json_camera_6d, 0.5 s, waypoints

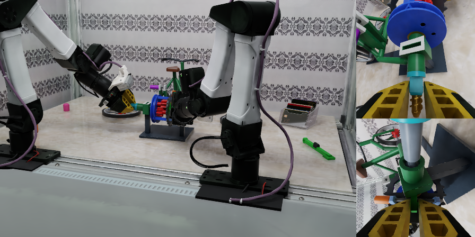R -9 -29 1217, -31 2 95, -10 99 -5, 8. L -150 -39 1285, 79 56 26, -22 65 -72, 15. Camera 398, 1 -96 -27
{"right": {"position": [-0.009, -0.029, 1.217], "rotation": [0.946, 0.108, 0.304, -0.096, 0.994, -0.054], "gripper": 0.008}, "left": {"position": [-0.150, -0.039, 1.285], "rotation": [0.578, -0.508, -0.639, -0.223, 0.654, -0.723], "gripper": 0.015}}

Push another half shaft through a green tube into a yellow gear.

{"right": {"position": [-0.008, -0.025, 1.215], "rotation": [0.949, 0.103, 0.299, -0.087, 0.994, -0.066], "gripper": 0.023}, "left": {"position": [-0.145, -0.045, 1.279], "rotation": [0.537, -0.526, -0.660, -0.237, 0.656, -0.716], "gripper": 0.012}}
